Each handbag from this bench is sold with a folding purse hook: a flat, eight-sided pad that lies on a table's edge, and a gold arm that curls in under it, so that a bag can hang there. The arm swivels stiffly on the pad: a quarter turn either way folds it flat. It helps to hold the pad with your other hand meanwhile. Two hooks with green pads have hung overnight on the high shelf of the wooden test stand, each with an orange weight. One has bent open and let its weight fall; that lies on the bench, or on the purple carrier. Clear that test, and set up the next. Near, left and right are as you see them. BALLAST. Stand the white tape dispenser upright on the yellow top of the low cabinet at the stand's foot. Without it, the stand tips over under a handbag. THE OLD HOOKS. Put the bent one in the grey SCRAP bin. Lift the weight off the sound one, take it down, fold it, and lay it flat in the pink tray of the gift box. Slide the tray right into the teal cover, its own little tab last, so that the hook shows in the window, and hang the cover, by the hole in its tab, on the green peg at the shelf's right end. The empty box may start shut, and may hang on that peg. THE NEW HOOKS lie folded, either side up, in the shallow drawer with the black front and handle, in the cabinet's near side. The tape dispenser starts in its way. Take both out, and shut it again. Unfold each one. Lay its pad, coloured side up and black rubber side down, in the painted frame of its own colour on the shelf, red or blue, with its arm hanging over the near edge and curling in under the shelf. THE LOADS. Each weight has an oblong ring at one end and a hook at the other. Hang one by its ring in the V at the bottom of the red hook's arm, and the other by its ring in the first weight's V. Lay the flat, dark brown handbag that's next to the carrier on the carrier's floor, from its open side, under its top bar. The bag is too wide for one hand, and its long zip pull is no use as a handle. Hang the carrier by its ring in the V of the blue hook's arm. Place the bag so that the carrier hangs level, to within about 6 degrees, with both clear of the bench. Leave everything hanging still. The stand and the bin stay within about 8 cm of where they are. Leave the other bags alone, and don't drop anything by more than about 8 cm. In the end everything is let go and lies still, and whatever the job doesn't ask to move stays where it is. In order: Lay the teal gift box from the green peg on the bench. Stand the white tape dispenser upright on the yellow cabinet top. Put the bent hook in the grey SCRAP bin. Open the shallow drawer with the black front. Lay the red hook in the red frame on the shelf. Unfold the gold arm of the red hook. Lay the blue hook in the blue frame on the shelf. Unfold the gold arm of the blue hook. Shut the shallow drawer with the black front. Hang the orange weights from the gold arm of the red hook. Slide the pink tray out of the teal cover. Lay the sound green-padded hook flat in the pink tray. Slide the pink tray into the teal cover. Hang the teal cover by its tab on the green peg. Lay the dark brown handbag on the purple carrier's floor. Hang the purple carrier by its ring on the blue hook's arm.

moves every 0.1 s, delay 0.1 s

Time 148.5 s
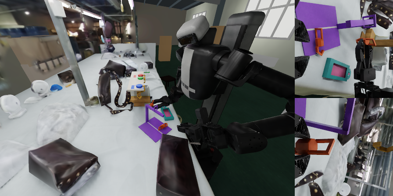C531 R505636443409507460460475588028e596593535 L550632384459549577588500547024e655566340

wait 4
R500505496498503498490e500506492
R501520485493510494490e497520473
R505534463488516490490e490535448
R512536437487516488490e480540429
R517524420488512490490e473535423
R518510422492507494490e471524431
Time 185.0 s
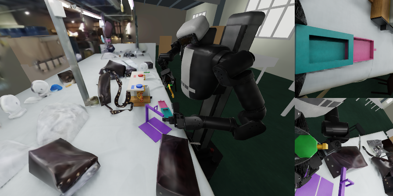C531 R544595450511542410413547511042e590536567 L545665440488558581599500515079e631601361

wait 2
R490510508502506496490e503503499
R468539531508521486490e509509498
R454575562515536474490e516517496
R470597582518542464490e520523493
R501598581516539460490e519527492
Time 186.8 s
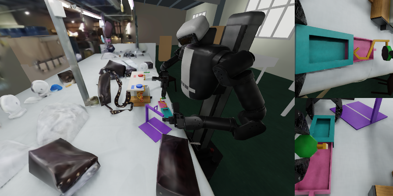C531 R539647487494570429488571570042e598549564 L545665440488558581599500515079e631601361

R499509506515500502490
R498505506518500503490
R499506506518499503490
R499506505518500503490
R500507504518500502490
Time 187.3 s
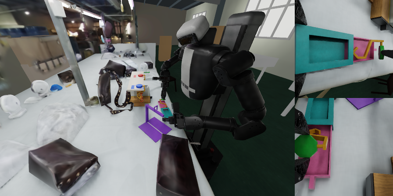C531 R538652492489588455486544589042e597550564 L545665440488558581599500515079e631601361

R500507502517499502490
R500508502517498503490
R500508502518499503490
R501509500518499502490
R502509499517499502490
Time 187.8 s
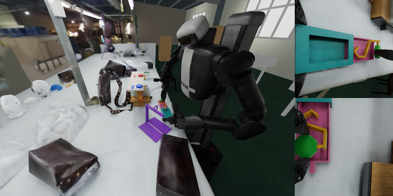C531 R537657495484598487485511598042e588554564 L545665440488558581599500515079e631601361

R503510500517499502490
R502510500518498502490
R500510499518498502490
R497506494509499502490
R497503493
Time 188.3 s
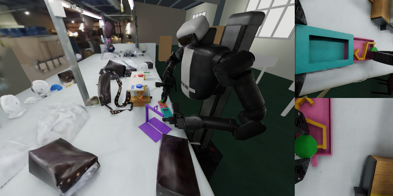C531 R538661496481597515484482597042e577564562 L545665440488558581599500515079e631601361

R498502496494500499490
R500502493488501498490
R499504498489501499490
R502507499490500499490
R502505500495500499490
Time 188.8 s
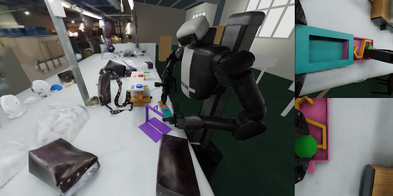C531 R537663493483598498484499599042e575560564 L545665440488558581599500515079e631601361

R502502501
R500500500500500500514
hold
hold
R500500500500500500496
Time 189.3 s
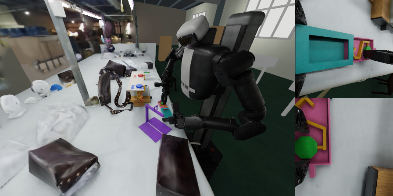C531 R538663493483599497484500599054e575558564 L545665439488558581599500515079e631601361

R500500500500500500492
R500500500500500500493
hold
hold
hold
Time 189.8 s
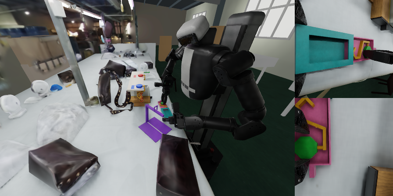C531 R538663493483599497484500599047e574556565 L545665439488558581599500515079e631601361

hold
R500494500
R500488500
R500485500
R500485500e486480504
R501485500e488481504
R501485500
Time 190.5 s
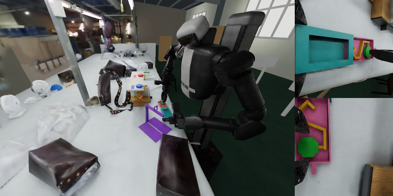C531 R537657493483599497484500599047e572551566 L545665439488558581599500515079e631601361

R502485500
R501485500
R500491499
R499497499
hold
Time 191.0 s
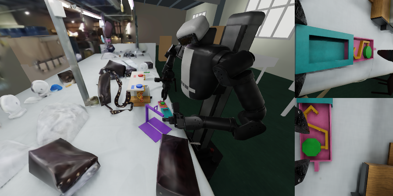C531 R538652493483599497484500599047e574549567 L545665440488558581599500515079e631601361

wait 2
R500500502500502500500e505502500
R496502507499509498500e511505499
R493505514499518496500e518509498
R488507521499526494500e524513496
R487508523496533492500e530517494
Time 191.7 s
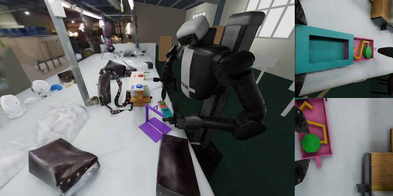C531 R536654499491600499513502599047e582553565 L545665440488558581599500515079e631601361

R486509525494538491500e534520491
R490509525492542489500e536523487
R493508520490543488500e536525483
R496506515487543487500e535527480
R497504509484541487500e532527477
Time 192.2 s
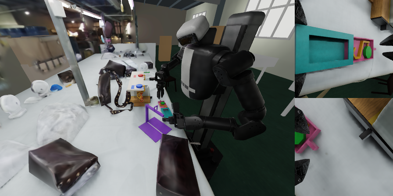C531 R534657507507598484572506569047e596563560 L545665440488558581599500515079e631601361

R498503505483538488500e528525476
R498501501484533489500e523523477
R498499498485527490500e518519479
R497498497488520493500e512515484
R497499499492513497500e508508490
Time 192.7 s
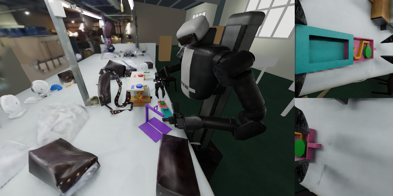C531 R534657506510588453598500522047e607572551 L545665440488558581599500515079e631601361

R498500500497505499500e504503495
hold
hold
hold
hold
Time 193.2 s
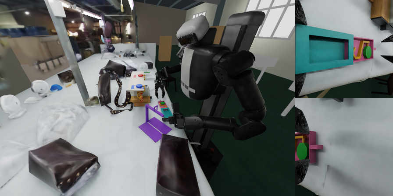C531 R533657506509586450598500518047e609574548 L545665440488558581599500515079e631601361

R501506498500501500475
R501511495500501500475
R502513492500500500481
R502512492500500500493e496498504
R501511495499500500494e495497505
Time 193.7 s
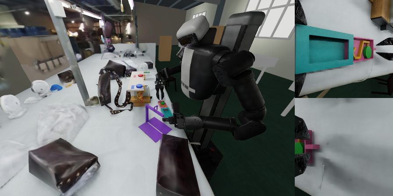C531 R533662504508586450599501517022e608575548 L545665440488558581599500515079e631601361

R503510499500500499495
R502506494
R501501488
R501499483
R502499483
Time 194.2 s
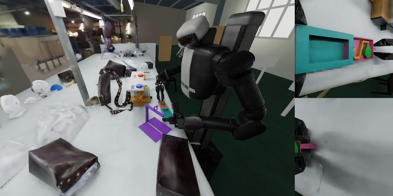C531 R535664501509587451599499516019e608575548 L545665440488558581599500515079e631601361

R502499483
R502498483
R501498483e500499501
R501499488e498497503
R502499488
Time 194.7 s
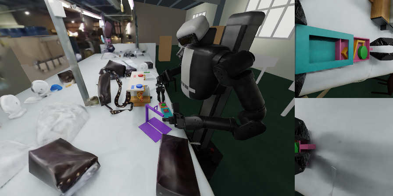C531 R535664494508587451599500516019e608577547 L545665440488558581599500515079e631601361

R503499486
R503498483
R502498483
R502499483
R501499483
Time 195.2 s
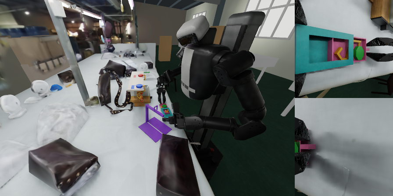C531 R537664487509587451599499516019e608577547 L545665440488558581599500515079e631601361

R501498483e498500501
R501498487e497498503
R502499488
R502499486500501501500
R502498483
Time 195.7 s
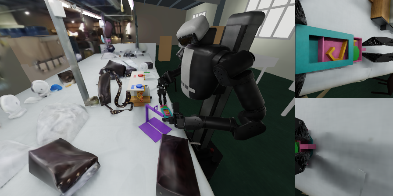C531 R538664481508587451599500515019e607579546 L545665440488558581599500515079e631601361

R503498482
R502498483
R501498483
R502498483e495505499
R502499488e495502501
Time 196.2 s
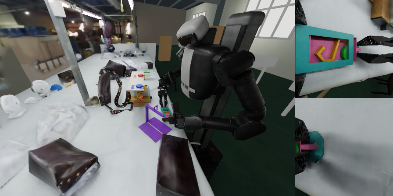C531 R539664473507587451599500515019e608581544 L545665440488558581599500515079e631601361

R501499490
R500499490
R501498490
R501498491
R501499495
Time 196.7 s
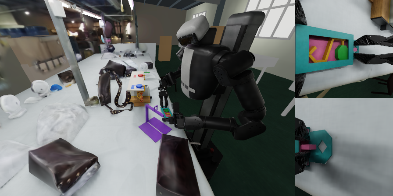C531 R540664470507587451599500515019e606582543 L545665440488558581599500515079e631601361

R500499496
R501498496
R501498496
R501498499
R500498502
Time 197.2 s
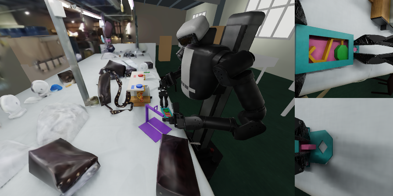C531 R539664469507587451599500515019e606582543 L545665440488558581599500515079e631601361

R500498502499500500521 L500500500500500500514
R500500502500500500521 L500500499500500500514
R500501502500500500517 L500500499500500500512
R500501502500500500506 L500500500500500500506
R500501502
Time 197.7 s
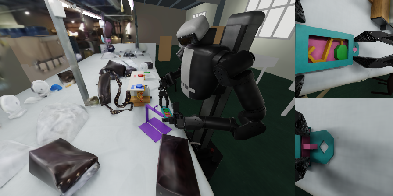C531 R539663470507586450599500515039e607582543 L545665440488558581599500515092e631601361

hold
hold
hold
R500495501500500500540 L500494500
R500490500500500500540 L500488500
R500486499500500500540 L499485499
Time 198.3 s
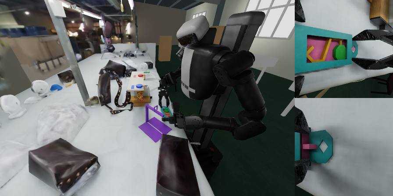C531 R540661470507587450599500515071e607581544 L545662440488557581599500515093e632600361

R500486499500500500527e496495507 L500486498
R500487500500500500515e495494508 L500486498
R500487500500499500507 L500486499
R500487500 L499486499
R500487499 L500486499
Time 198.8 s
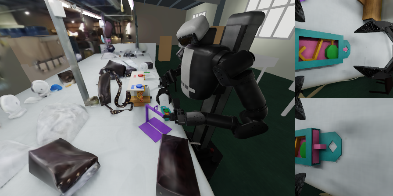C531 R539656470508587451599500516092e606579546 L544655440488557581599500515093e633600361

R500492499 L500492498
R500496499 L500498498
L500501498
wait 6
L502501495500502500500e498499495
L506504481499507501500e493497481
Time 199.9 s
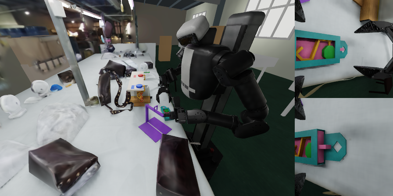C531 R539653470508587450599500516092e606579546 L546653438490557581599500513093e631598355

L508505458498514501500e484493463
L506503433495519502500e475487447
L498495410493521504500e469478437
L491480394492522505500e465467434
L481465385490521507500e463457435
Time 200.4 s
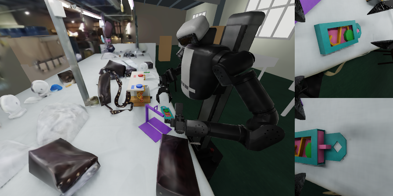C531 R539653470508587450599500516092e606579546 L550650406515562577598502480093e623589336

L475450387489519510500e465450442
L472440396489517511500e470447452
L474438413490514511500e475449463
L479446435492510510500e483458475
L487465462494506507500e491473486
